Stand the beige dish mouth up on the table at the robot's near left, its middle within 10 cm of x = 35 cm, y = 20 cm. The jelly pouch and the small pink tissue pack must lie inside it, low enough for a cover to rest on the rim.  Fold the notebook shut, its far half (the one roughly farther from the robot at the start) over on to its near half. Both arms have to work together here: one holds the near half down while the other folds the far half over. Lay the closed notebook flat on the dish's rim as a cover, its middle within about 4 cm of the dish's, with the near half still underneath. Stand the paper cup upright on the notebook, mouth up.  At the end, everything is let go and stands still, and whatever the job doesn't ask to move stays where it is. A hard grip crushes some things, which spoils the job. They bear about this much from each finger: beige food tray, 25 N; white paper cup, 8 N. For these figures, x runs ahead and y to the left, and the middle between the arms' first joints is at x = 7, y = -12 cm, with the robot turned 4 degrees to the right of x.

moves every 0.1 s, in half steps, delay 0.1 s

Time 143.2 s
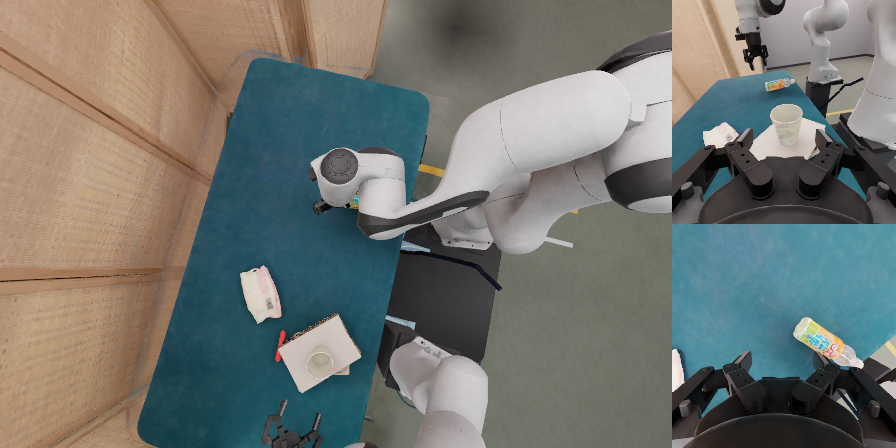C583 R505715290500600500589500546085e603585287 L482706155536537586590510458085e517600160

L498502495
L497504497
L499506497
hold
hold
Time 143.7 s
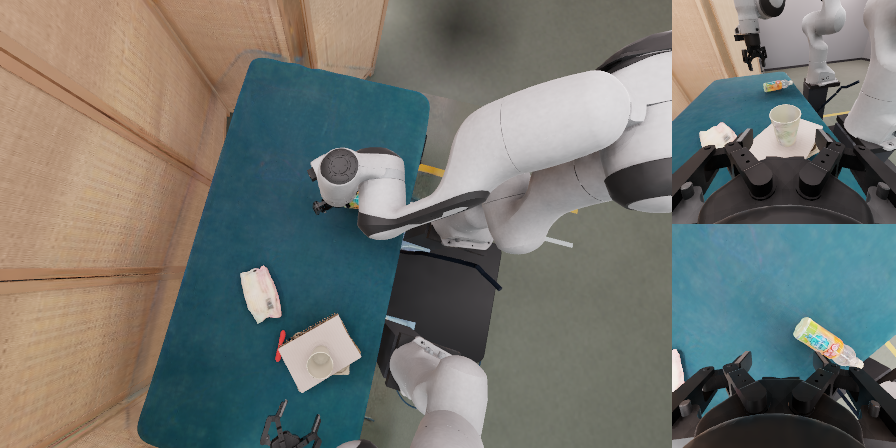C583 R505715290500600500589500546085e603585287 L481706154538536585590507457085e516601160

hold
hold
hold
hold
hold
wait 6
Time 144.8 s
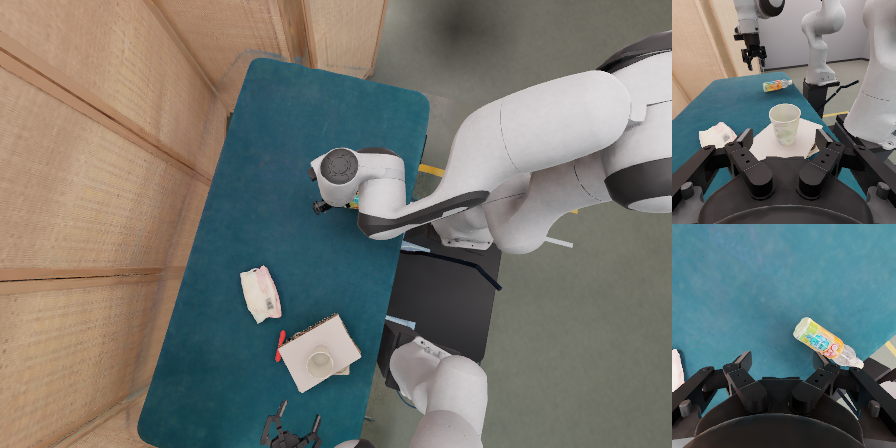C583 R505715290500600500589500546085e603585287 L481706154538536585590507456085e515601160

hold
hold
hold
hold
hold
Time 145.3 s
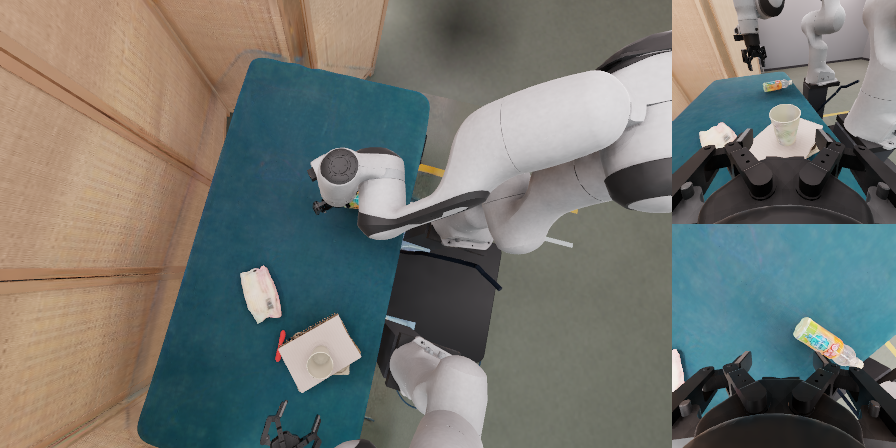C583 R505715290500600500589500546085e603585287 L481706154538536585590508456085e515601160

hold
hold
hold
hold
hold
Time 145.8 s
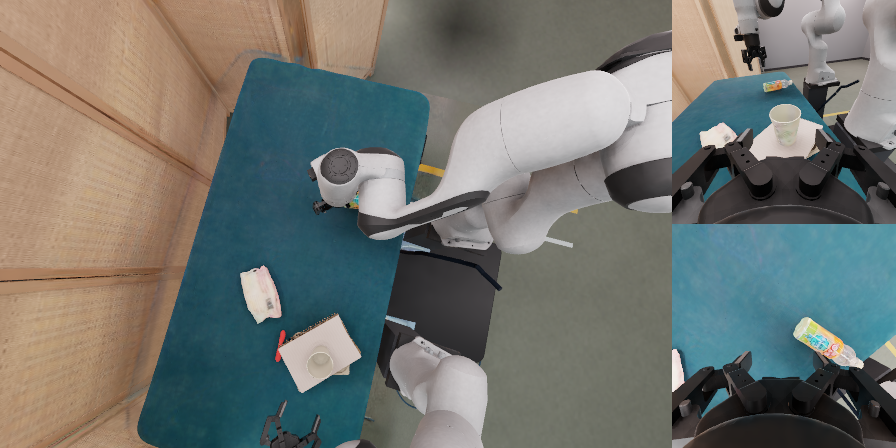C583 R505715290500600500589500546085e603585287 L481706154538536585590508456085e516601160

done
